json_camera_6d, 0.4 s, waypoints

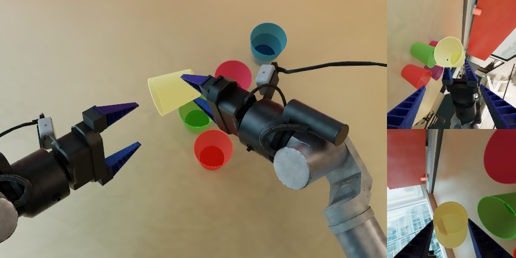R -4 -77 937, -63 -47 62, 31 58 76, 58. L -105 -4 880, 70 -49 52, 4 -70 -71, 95. Camera 1032, 0 -29 -96
{"right": {"position": [-0.004, -0.077, 0.937], "rotation": [0.713, -0.665, 0.221, 0.306, 0.579, 0.756], "gripper": 0.058}, "left": {"position": [-0.105, -0.004, 0.880], "rotation": [-0.715, -0.513, 0.474, 0.036, -0.705, -0.708], "gripper": 0.095}}

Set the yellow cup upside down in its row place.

{"right": {"position": [-0.017, -0.108, 0.966], "rotation": [0.498, -0.847, -0.186, 0.689, 0.256, 0.678], "gripper": 0.017}, "left": {"position": [-0.112, -0.005, 0.880], "rotation": [-0.718, -0.516, 0.467, 0.044, -0.703, -0.710], "gripper": 0.094}}
